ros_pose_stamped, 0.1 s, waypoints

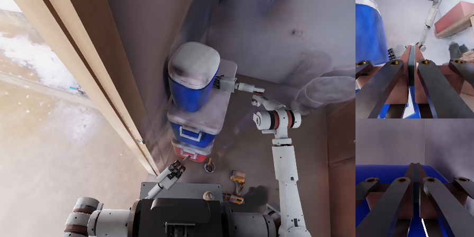R 739 -119 861, 36 91 -20, -9 -17 -98, 0. L 291 -33 792, 60 -67 43, -65 -72 -23, 0. Camera 41 -2 1716, 46 3 -89, 2 -100 -2
right_pose: {position: {x: 0.7393, y: -0.1194, z: 0.8605}, orientation: {x: -0.758, y: 0.151, z: -0.111, w: 0.624}}
right_gripper: {position: 0.0000}
left_pose: {position: {x: 0.2908, y: -0.0326, z: 0.7920}, orientation: {x: 0.456, y: -0.279, z: 0.809, w: 0.245}}
left_gripper: {position: 0.0000}

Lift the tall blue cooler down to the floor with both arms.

right_pose: {position: {x: 0.7242, y: -0.1144, z: 0.8614}, orientation: {x: -0.759, y: 0.134, z: -0.095, w: 0.630}}
left_pose: {position: {x: 0.2911, y: -0.0316, z: 0.7927}, orientation: {x: 0.456, y: -0.280, z: 0.809, w: 0.244}}
